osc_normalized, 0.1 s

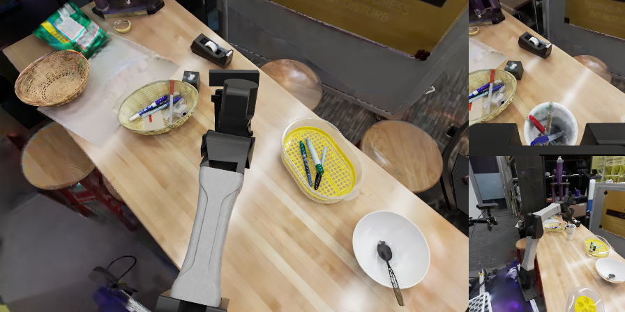R 480 196 184, 68 45 -59, 53 -85 -4, 20. Camera 157 0 786, 37 22 -90, 51 -86 0

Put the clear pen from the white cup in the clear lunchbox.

[0.035, 0.022, -0.045, 0.016, 0.013, -0.018, 0.45]
